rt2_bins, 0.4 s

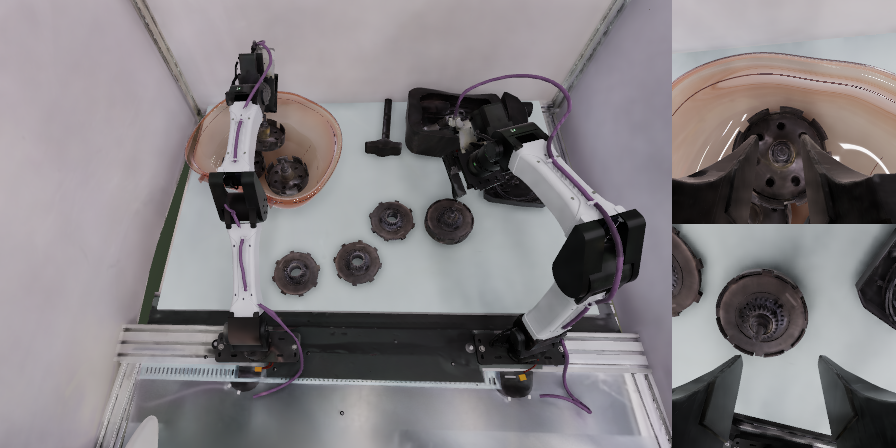R 352 -201 153, 35 13 -93, 35 -94 0, 65. L 657 332 152, 77 9 -63, -2 -99 -16, 35. Camera -156 64 950, 46 6 -88, 2 -100 -6

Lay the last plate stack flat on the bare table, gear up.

0 125 135 117 128 128 128 59 128 128 128 128 128 128 150
